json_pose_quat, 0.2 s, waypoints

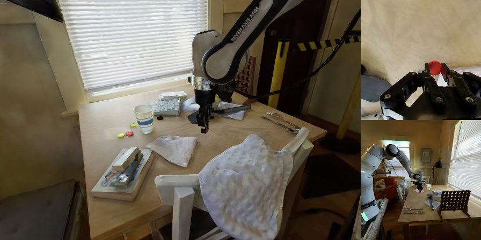R 571 221 51, 0 0 -100, -38 92 0, 29. Camera 167 734 441, 64 -61 -47, -71 -70 -6
{"arm": {"position": [0.571, 0.221, 0.051], "rotation": [0.001, 0.196, -0.981, -0.001], "gripper": 0.029}}

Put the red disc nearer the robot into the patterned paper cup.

{"arm": {"position": [0.564, 0.218, 0.058], "rotation": [0.003, 0.191, -0.982, 0.001], "gripper": 0.000}}
